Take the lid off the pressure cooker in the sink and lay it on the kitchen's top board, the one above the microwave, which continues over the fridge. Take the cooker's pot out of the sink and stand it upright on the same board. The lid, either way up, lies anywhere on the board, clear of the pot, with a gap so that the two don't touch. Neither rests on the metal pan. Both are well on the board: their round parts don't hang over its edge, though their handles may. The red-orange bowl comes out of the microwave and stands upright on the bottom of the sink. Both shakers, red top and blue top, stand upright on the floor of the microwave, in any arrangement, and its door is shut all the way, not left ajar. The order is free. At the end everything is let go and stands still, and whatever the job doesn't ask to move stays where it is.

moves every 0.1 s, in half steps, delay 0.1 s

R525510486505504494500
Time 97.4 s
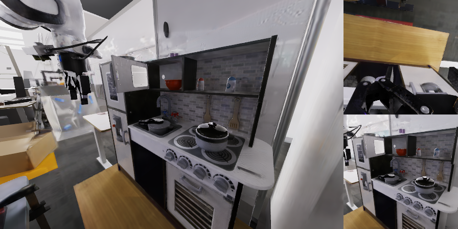C516 R411522357487599501416488552087e372412255

R550522473508508487500
R593540451515514476500
R626550428520518467500
R648550424524520462500
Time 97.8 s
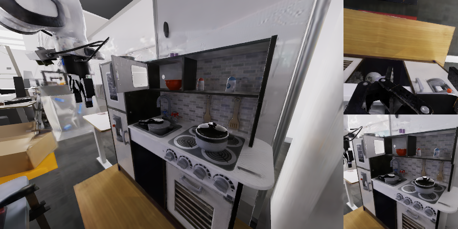C516 R419526355493600506417491555087e372412254

R658544427526518461500
R664528449524516462500
R668518471525514464500
R674506499523510468500
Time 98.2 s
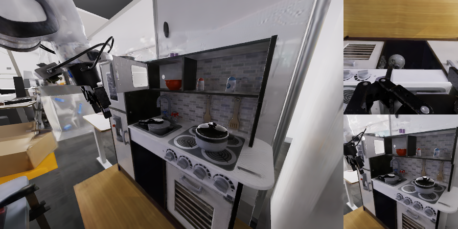C516 R443532347513597518423499564087e372412254

R678502521523508470500
R666486558522502473500
R654472592524498475500
R609452629523490478500
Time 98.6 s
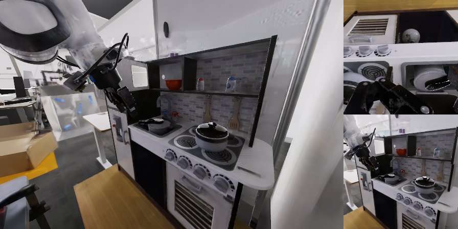C516 R463531348528592528427501568087e378411260

R565440654523484480500
R513442650519480486500
R481448634516480488500
R459462603511484492500
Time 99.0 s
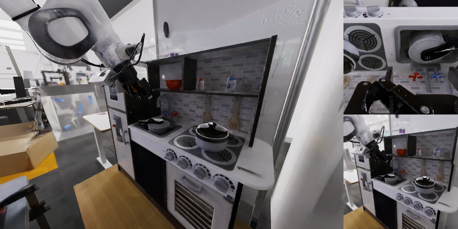C516 R474522369535584542423500564087e386412270

R450474577510488493500
R443484558508494494500
R436490548506496495500
R436494538505498496500
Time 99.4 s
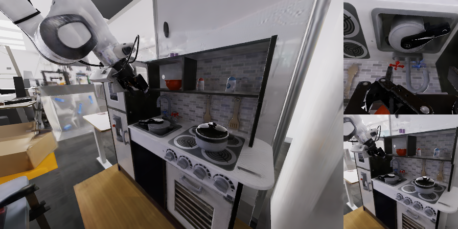C516 R466518382534581548419500558087e386413272

R439498526
R477514522510498497493
R511530522514496495493
R551560532521494494483
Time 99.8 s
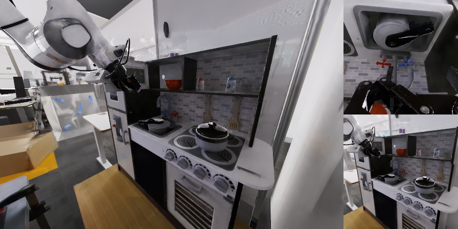C516 R458519388534579551417500556083e387413274

R578588547525490494488
R582600553520476497463
R581602562515464504472
R558572554503454510460
